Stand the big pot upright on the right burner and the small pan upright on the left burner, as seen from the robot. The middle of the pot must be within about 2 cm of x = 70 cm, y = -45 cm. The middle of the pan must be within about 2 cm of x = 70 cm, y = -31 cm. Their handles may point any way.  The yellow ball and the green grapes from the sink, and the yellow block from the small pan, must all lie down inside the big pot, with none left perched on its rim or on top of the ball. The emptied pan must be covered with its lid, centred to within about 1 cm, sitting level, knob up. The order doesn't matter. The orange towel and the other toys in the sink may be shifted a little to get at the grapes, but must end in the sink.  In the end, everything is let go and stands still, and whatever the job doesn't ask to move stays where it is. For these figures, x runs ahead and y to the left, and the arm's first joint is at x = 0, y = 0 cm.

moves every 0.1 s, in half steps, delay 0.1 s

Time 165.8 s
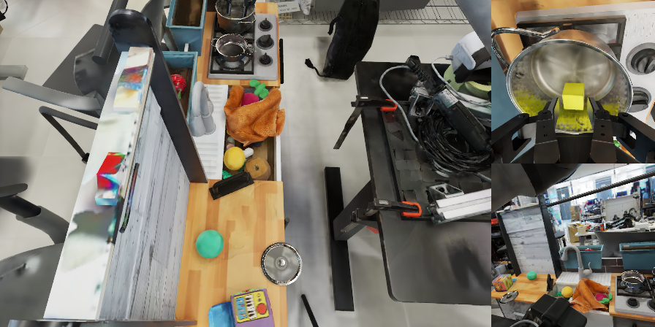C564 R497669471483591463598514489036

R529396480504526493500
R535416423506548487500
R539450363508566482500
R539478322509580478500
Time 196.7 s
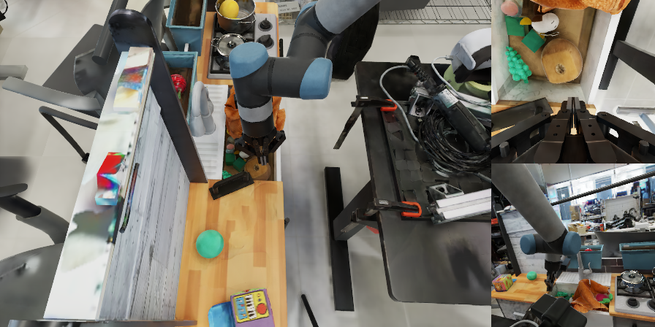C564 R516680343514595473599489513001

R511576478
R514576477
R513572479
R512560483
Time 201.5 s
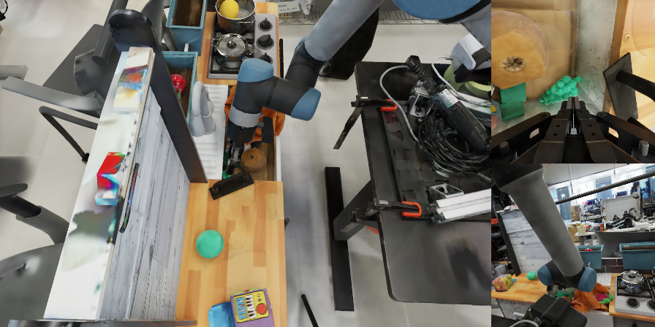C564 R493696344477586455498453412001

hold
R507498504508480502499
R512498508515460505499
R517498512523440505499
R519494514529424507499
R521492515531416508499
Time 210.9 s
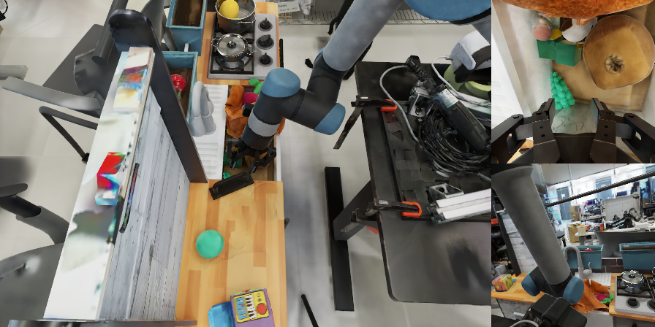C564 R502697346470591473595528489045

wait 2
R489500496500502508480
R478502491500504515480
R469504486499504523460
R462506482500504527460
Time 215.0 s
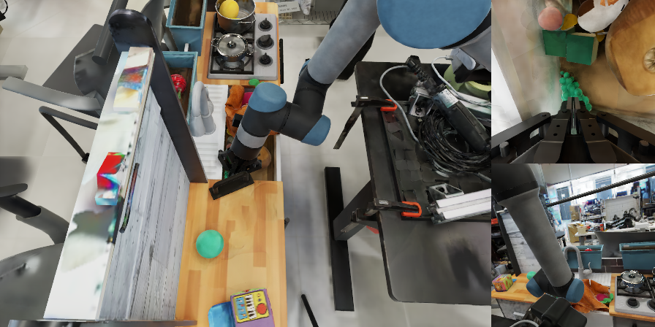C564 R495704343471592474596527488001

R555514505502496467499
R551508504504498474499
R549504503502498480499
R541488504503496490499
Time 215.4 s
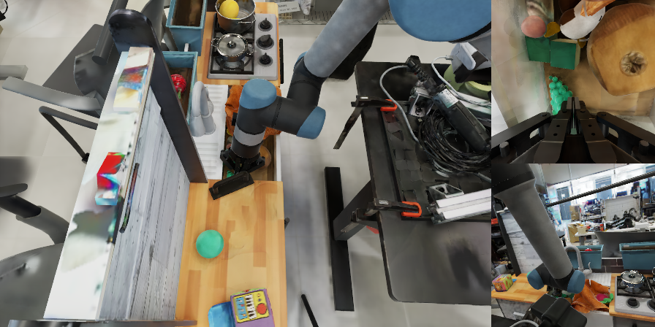C564 R500704344484596475599514490001

R532476506504494501499
R513458511501492517514
R500448513499492531513
R485450508491500537540
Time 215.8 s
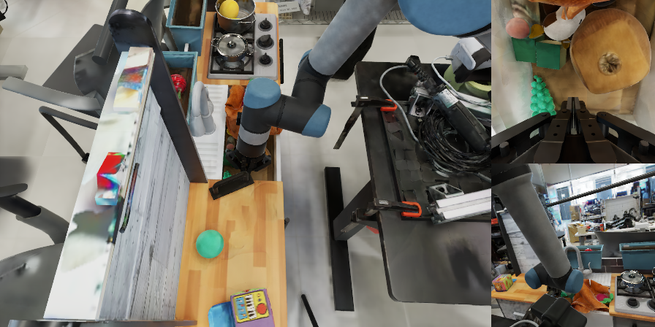C564 R504703344485596476599513492001

R477454501483510541540
R477466499484510531534
R484476499487510521530
R492486500492506512520
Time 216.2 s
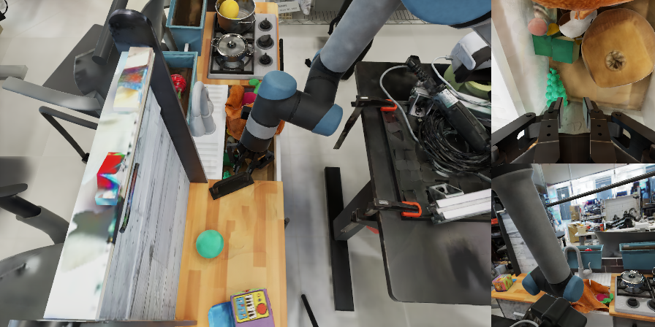C564 R502698344471591472596527490033

R497492501496504505505
hold
hold
hold
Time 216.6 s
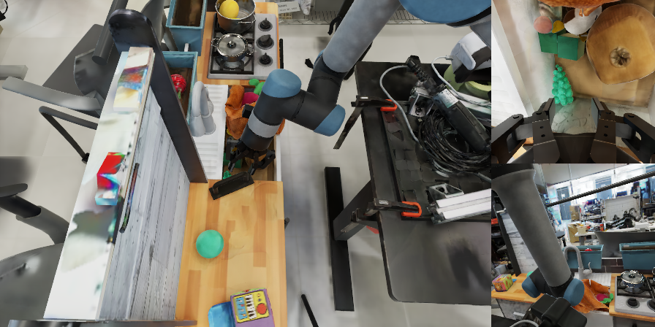C564 R501697344467590470594530487045

hold
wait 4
R499496504488514492490
R500494506478530485490
R500490513465548477479
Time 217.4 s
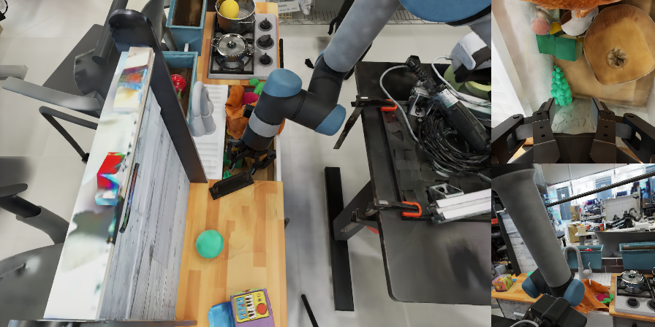C564 R501697344467589469594529485045

R500486515457560470479
R499484516452568466477
R497484518448570465479
R493484515447572462480
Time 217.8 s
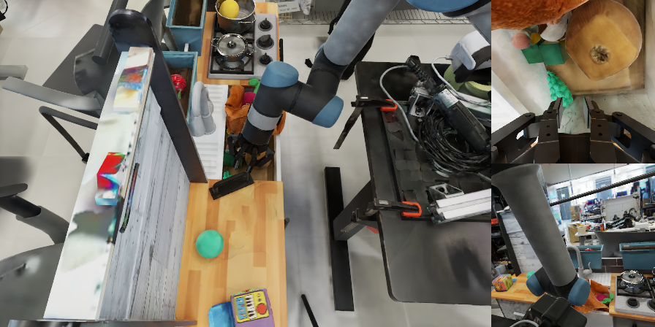C564 R502696346470588462591514460025

R492486512447572462483
R487490507447572460485
R484496503446572458488
R482504497447570456491
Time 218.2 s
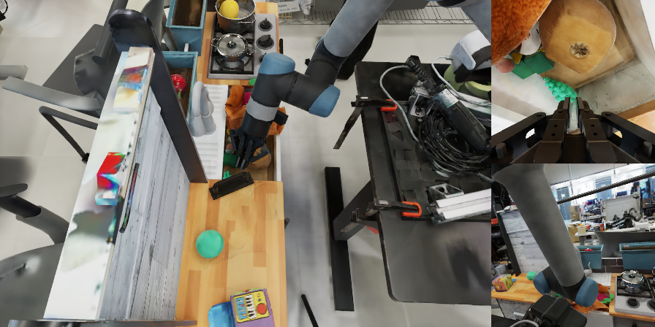C564 R501694347470583452575489434008

R480508492445570455493
R477514486445568454500
R474516483445568454500
R472520481445568454500
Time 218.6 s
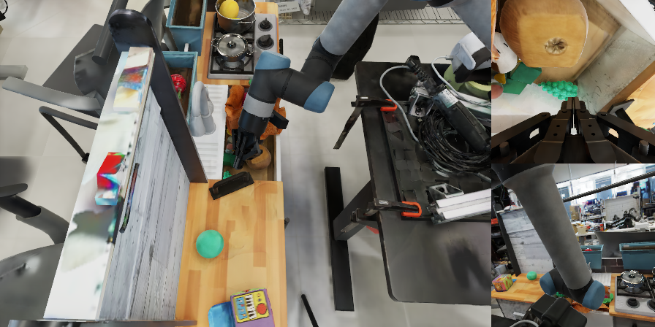C564 R498694347469576443548461422001

R471522478446568452500
R470526474451560457500
R470530470458552462499
R474530469470536474499
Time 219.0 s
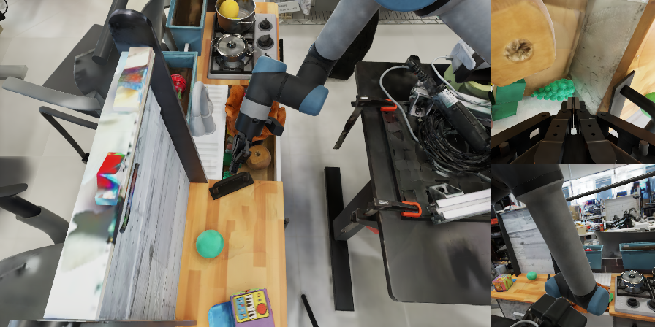C564 R495696344466569436517437424001

R478532470480524483499
R485524474488512490499
R491518482495506496499
R495512488
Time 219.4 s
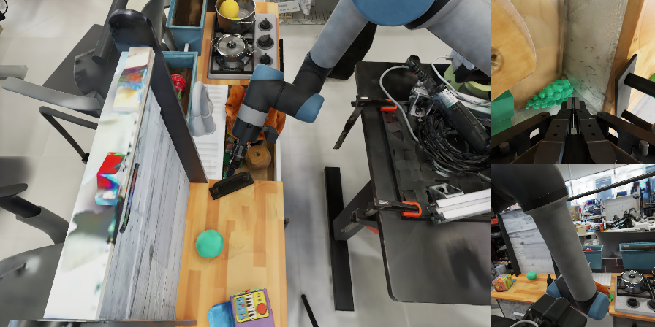C564 R492699341464565433502429429001

R499508491
R500506494
R500506494
R501504496
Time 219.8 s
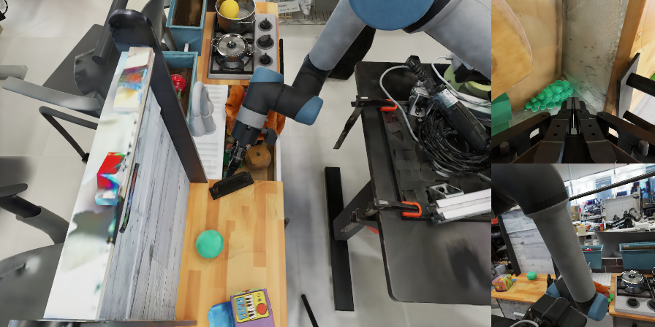C564 R492700340464565433501429430001

R501504496
hold
hold
hold
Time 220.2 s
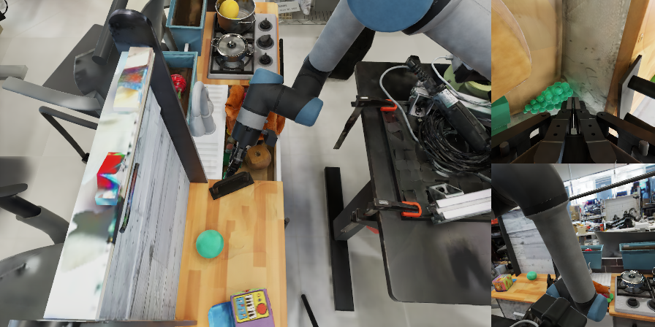C564 R492701340464565433501429430001

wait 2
R497504497
R494508492
R493512489
R491516489
R494518492
R495518494
R497514497
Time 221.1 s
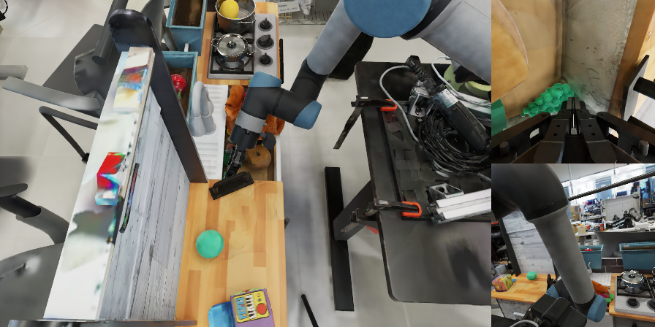C564 R491702338464565433501429430001

R501512498
R511512499500496487499
R517512499500492479499
R526510498501484469499
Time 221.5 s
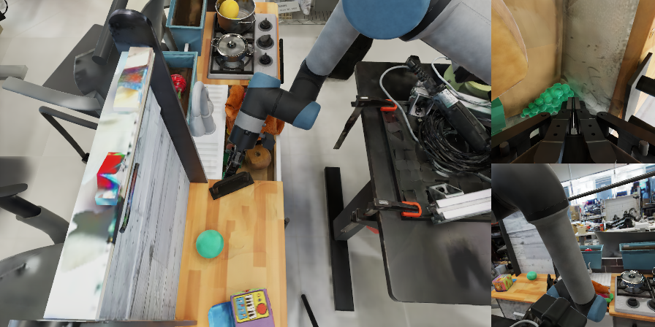C564 R490702338464565433501428430001

R534508498502476461499
R540508500504470461499
R545508504504464466499
R549510505504462474499
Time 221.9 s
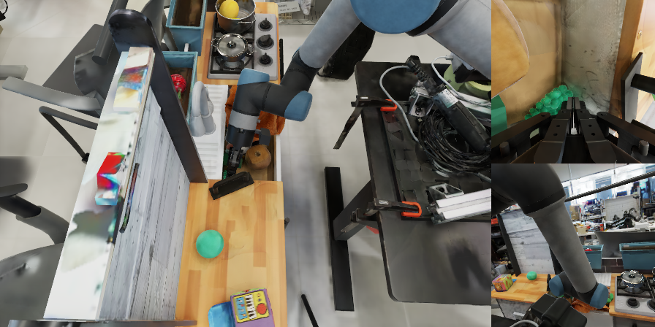C564 R493703338478569431498429430001

R551512505503460482499
R552514508503458490499
R552516508503456497499
R548508509503466499499
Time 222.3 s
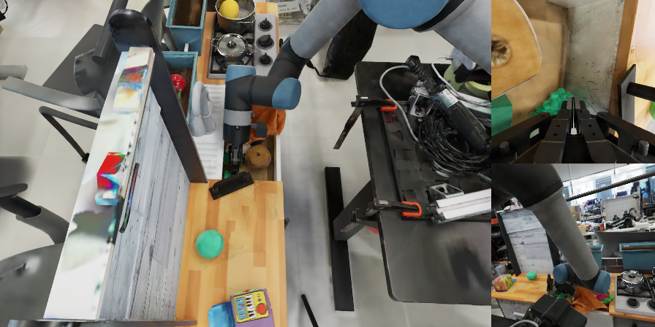C564 R496702339494571429505430429001

R541500511503474499499
R526490512506490502499
R508480513510502507499
R493470517514512515499
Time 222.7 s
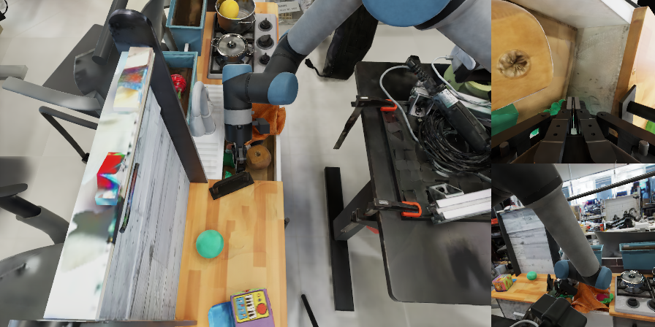C564 R500702340502571430513430429001

R482466517517518520499
R483470515514516517499
R486476512511512512499
R491484510506506508499
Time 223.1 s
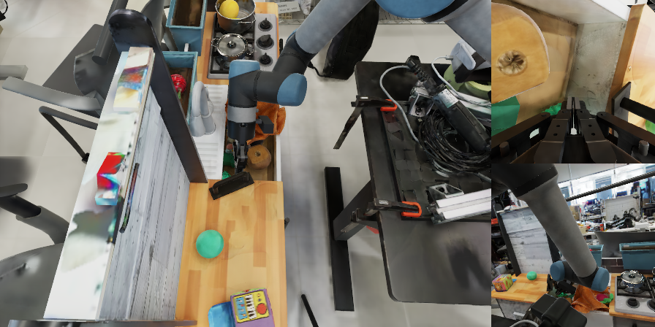C564 R499700341493575434513435425001

R494488506503504503499
R496492505
R498492506
R499494504
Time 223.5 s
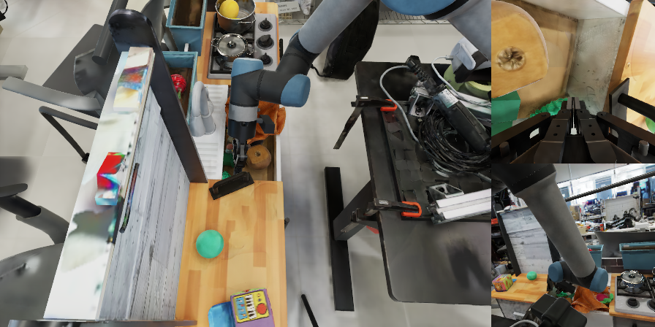C564 R499699342490576436513437423001

R499496504
hold
hold
hold
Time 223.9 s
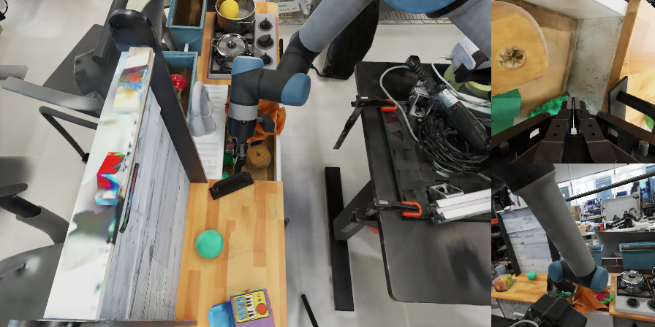C564 R498698342490576436513437423001

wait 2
R487506494491516508499
R473512487483534515499
R464518482477546520499
R460524479474552521499
R467526477480540517499
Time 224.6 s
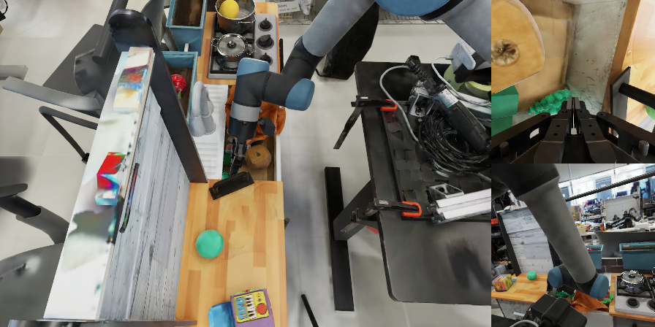C564 R495698342479572434508434425001

R476526476484528510499
R486526479490516505499
R491526481495508503499
R497526484
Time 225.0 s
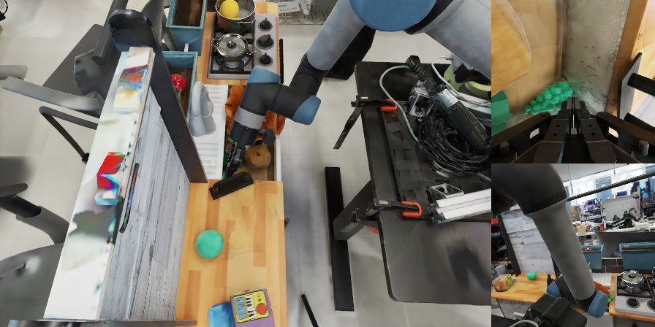C564 R491701340466566433501429429001

R499524489
R500520492
R502516492
R511514493499494491499
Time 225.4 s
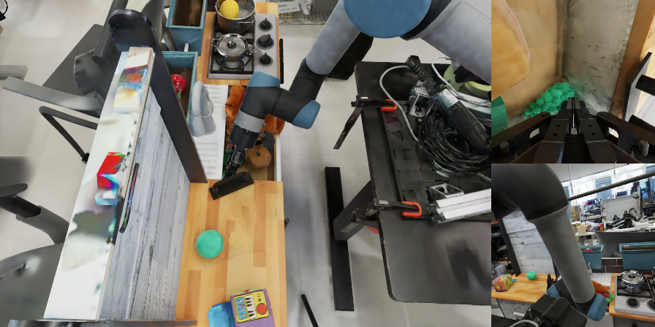C564 R490702339464565433501429430001

R519516493501490484499
R527514494502482473499
R533512494502478467499
R539512496504472468499
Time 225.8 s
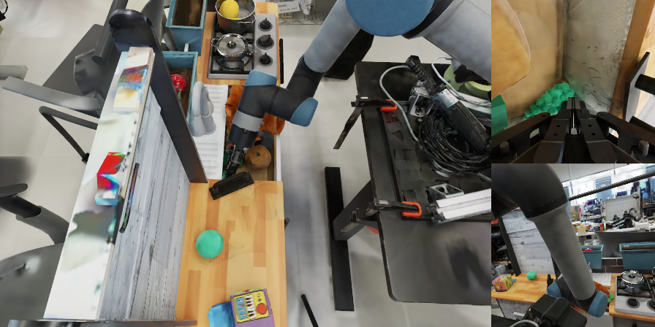C564 R491703339469567432500429430001

R544512495503470470499
R545512495502468473499
R548514494501466475499
R540514494502474482499
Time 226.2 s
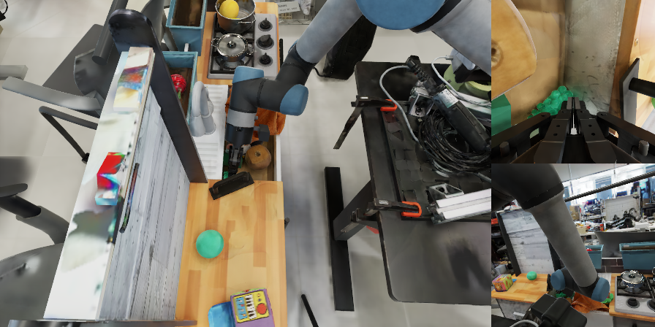C564 R494702339485570430500430429001

R533516494500482485499
R525516493501488490499
R521516492500494494499
R518516491500496494499
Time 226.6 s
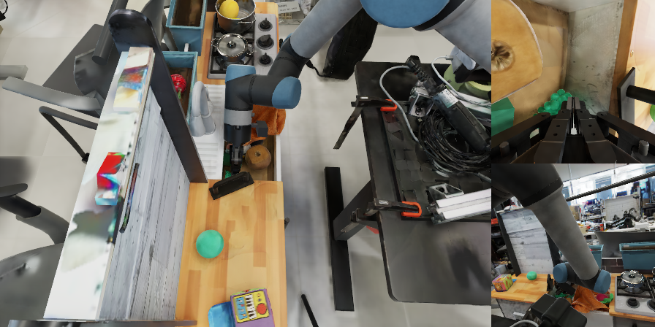C564 R497702339494571430503430429001

R518516491
R515516492
R515516492
R515516492
